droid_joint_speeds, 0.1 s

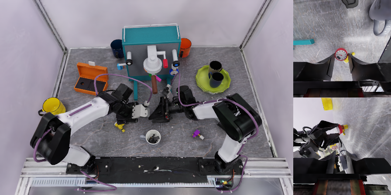R joints 31 101 37 27 -54 59, 211 6 85, -1 94 -34, 0 -34 -94, 37. L joints -35 83 51 -39 14 55, 224 129 64, 9 -38 -92, -99 2 -11, 45. Camera -162 11 952, 49 3 -87, 1 -100 -2

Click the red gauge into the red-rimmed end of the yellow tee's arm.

[0.00, 0.00, 0.00, 0.00, 0.00, 0.00, 0.56, 0.02, -0.01, -0.03, 0.08, 0.03, 0.00, 1.00]
